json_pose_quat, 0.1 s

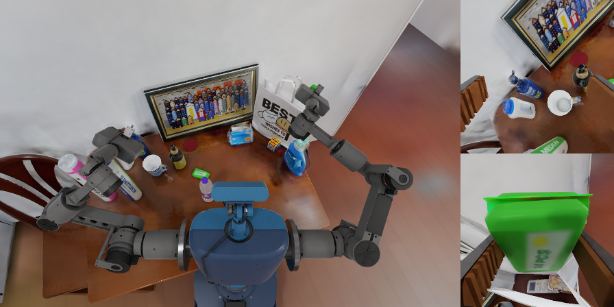R 611 -333 433, 81 -30 -50, -49 -82 -31, 45. L 374 398 458, 77 -2 -63, -34 -85 -40, 68. Camera -141 26 1219, 50 0 -87, 0 -100 0
{"right": {"position": [0.611, -0.333, 0.433], "rotation": [0.003, -0.812, 0.302, -0.499], "gripper": 0.045}, "left": {"position": [0.374, 0.398, 0.458], "rotation": [0.110, -0.868, 0.251, -0.414], "gripper": 0.068}}

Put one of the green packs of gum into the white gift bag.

{"right": {"position": [0.619, -0.331, 0.426], "rotation": [-0.014, -0.815, 0.280, -0.507], "gripper": 0.000}}
